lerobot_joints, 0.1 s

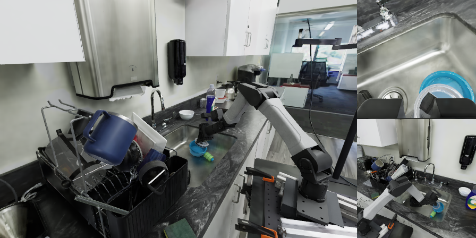R joints -33 145 88 22 -24 5, 526 -252 126, 84 -6 -53, -26 -92 -30, 7. Camera 97 573 620, 53 -77 -35, -82 -57 -1
{"j1.pos": -32.6, "j2.pos": 145.0, "j3.pos": 87.5, "j4.pos": 22.0, "j5.pos": -23.6, "j6.pos": 4.9, "grip.pos": 10}

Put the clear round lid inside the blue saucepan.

{"j1.pos": -32.4, "j2.pos": 146.2, "j3.pos": 89.2, "j4.pos": 21.9, "j5.pos": -23.4, "j6.pos": 4.9, "grip.pos": 3}
